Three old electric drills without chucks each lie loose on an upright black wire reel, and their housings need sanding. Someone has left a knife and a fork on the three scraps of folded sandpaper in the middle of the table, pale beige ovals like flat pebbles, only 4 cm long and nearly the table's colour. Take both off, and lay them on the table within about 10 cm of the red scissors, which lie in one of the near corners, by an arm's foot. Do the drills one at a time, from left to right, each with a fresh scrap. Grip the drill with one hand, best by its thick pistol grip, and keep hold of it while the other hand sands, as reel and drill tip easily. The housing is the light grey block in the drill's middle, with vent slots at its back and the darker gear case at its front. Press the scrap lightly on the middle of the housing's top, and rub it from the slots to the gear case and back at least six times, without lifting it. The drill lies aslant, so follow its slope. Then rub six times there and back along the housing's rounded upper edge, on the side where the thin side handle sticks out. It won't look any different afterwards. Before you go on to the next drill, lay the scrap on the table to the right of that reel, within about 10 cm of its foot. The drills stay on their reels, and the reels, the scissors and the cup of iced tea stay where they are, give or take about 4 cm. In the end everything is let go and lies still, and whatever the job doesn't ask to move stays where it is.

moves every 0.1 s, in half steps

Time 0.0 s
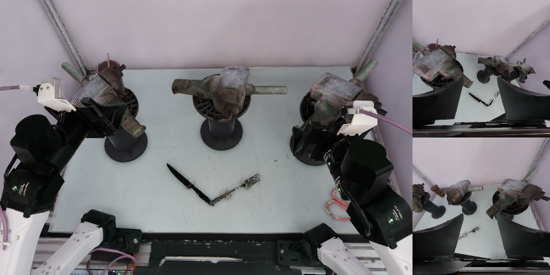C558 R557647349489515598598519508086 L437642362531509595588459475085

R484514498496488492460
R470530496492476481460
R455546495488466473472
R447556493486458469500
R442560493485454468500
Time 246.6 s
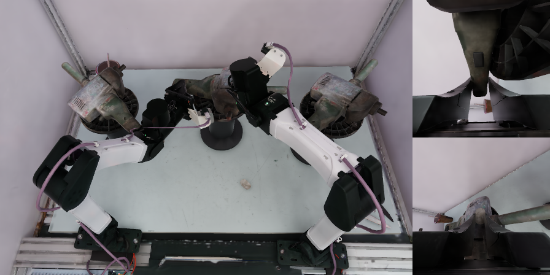C558 R523664405512531594584548473024 L477682412553506585512598486039

R476516453491488498490
R476518453491488498490
R476518453491488498490
R476518453491488498490
R478518454491488498490
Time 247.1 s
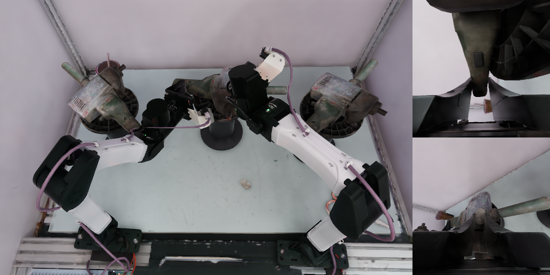C558 R521662401510530595585548476024 L477682412553506585512598486039

R479518453491488498490
R479518453491488498490
R479518455491488498490
R482520471490490500490
R488522486490492500490
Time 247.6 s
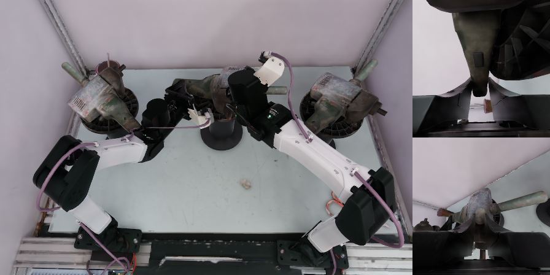C558 R520662397508530595585547478024 L477682412553506585512598486039

R491524498490494500490
R493524505488494499490
R494526513488496499490
R494526518488496499490
R494526523488498499490
R494526521488498499490
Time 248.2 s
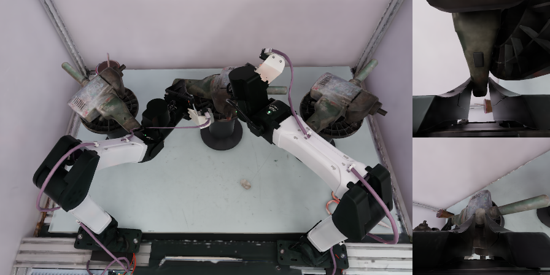C558 R521662400509531595585548477024 L477682412553506585512598486039

R494526521488498499490
R495524519488498499490
R497524520488498499490
R495524519488498499490
R495524519488498499490
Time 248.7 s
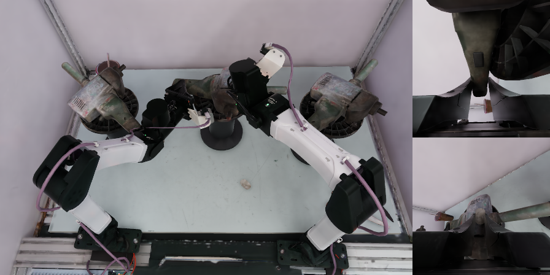C558 R522663405511532594584547474024 L477682412553506585512598486039

R495524519488496499490
R495524519490498500490
R495524519490498500490
R494526521490498500490
R495524522488498499490
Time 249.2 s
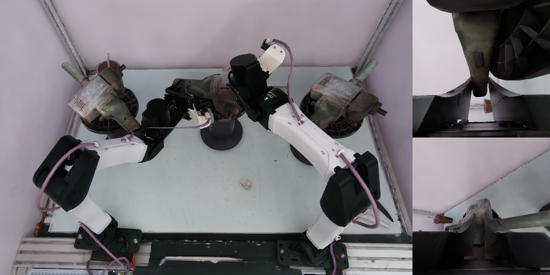C558 R523664409512533594584547472024 L477682412553506585512598486039

R495526522488498499490
R495526522488498499490
R495526519488496499490
R494526521488496499490
R494526521490498500490
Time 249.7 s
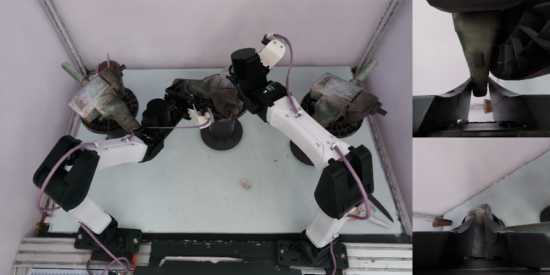C558 R524665414514534593583547471024 L477682412553506585512598486039

R494526518488498499490
R490524503491496498490
R487522487491494498490
R485522478491492498490
R484520469491492498490
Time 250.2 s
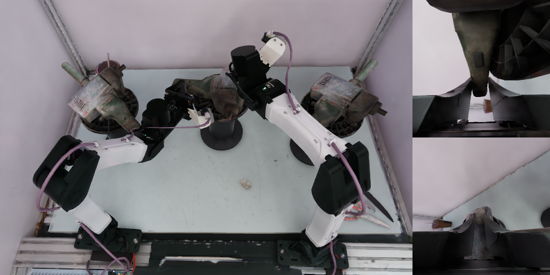C558 R525665416515534593583547470024 L477682412553506585512598486039

R481520462491492498490
R479520455491490498490
R477518451491490498490
R476518450491490498490
R473516451491488498490
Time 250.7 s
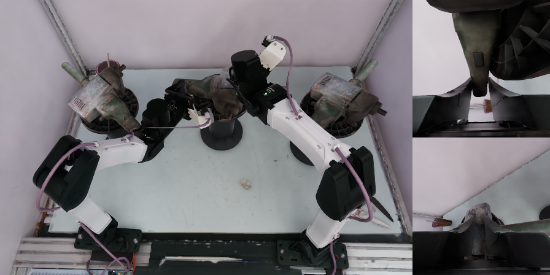C558 R524665412514533593583547471024 L477682412553506585512598486039

R474518452493488499490
R473518451491488498490
R473518453491488498490
R473516456491488498490
R475518455493488499490
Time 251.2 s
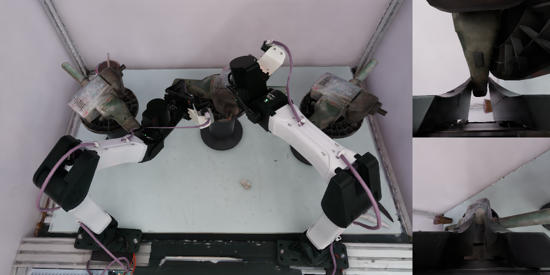C558 R523664407513532594584547472024 L477682412553506585512598486039

R474518452493488499490
R474516452493488499490
R473516453491486498490
R475516455491486498490
R474516452493486499490
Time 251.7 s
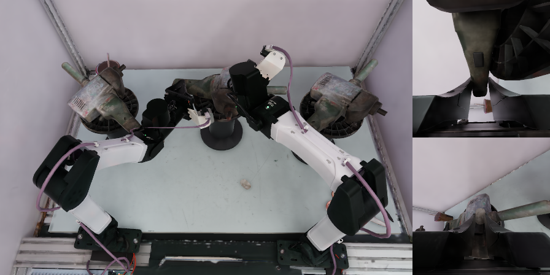C558 R522663403511531594584547474024 L477682412553506585512598486039

R474516452493486499490
R474514452493486499490
R473514453493486499490
R475514455493488499490
R475514457493488499490
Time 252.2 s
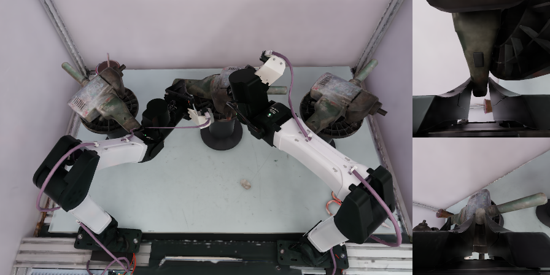C558 R521662398509530595585547477024 L477682412553506585512598486039

R481516472490490500490
R484520488490492500490
R488522499490494500490
R491522505490494500490
R493524512488496499490
R492524519487496500490
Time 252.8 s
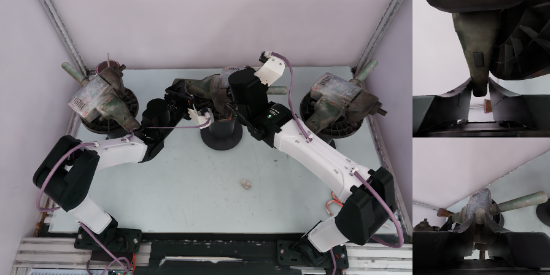C558 R520662397508530595585548478024 L477682412553506585512598486039

R491526524487496500490
R493526522488496499490
R495526519488496499490
R495524519488498499490
R495524522488498499490
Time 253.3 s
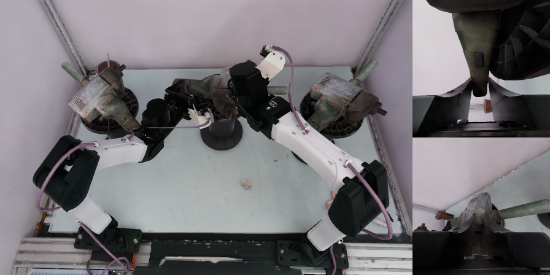C558 R522663403510532594584548475024 L477682412553506585512598486039

R495522519488498499490
R496524518488498499490
R496524518490498500490
R495524519490498500490
R495524522490498500490
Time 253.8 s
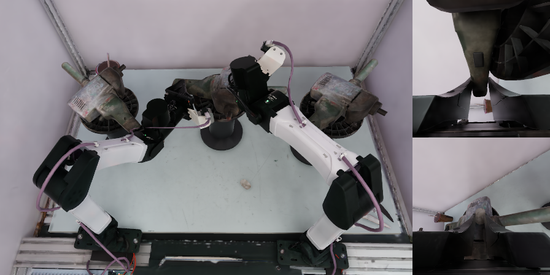C558 R523664407511533594584547473024 L477682412553506585512598486039

R494524523488498499490
R494524521488498499490
R494524521490498500490
R495524519490498500490
R495526519490498500490
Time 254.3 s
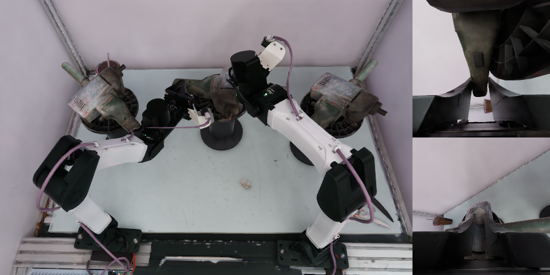C558 R524665412513534593583547471024 L477682412553506585512598486039

R495526522488498499490
R495526522488498499490
R494526521488498499490
R490524503491496498490
R487522487491494498490
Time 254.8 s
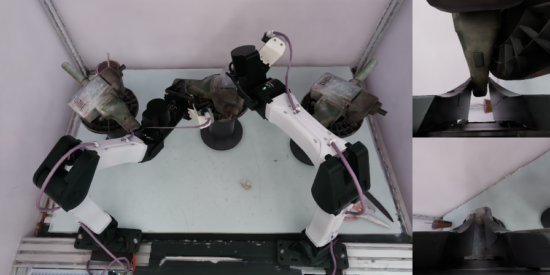C558 R525665416515534593583547469024 L477682412553506585512598486039

R484520475491492498490
R482520468491492498490
R481520460493490499490
R479518453491490498490
R476516450491490498490
